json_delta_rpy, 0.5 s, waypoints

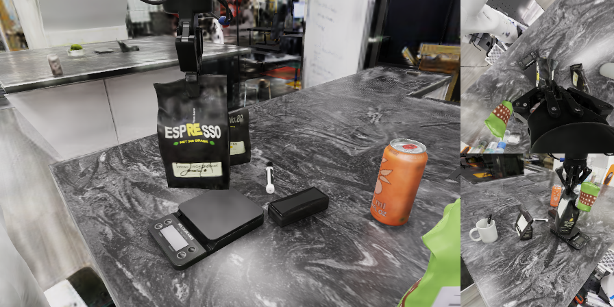R 361 14 256, -5 -1 -100, 75 66 -4, 13. Camera 36 -367 388, 65 60 -47, 66 -75 -3

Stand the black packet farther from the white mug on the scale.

{"arm": {"position": {"x": -6.0, "y": -49.9, "z": -23.2}, "rotation": {"roll": -1.5, "pitch": -0.1, "yaw": -2.4}, "grip": 0.01}}
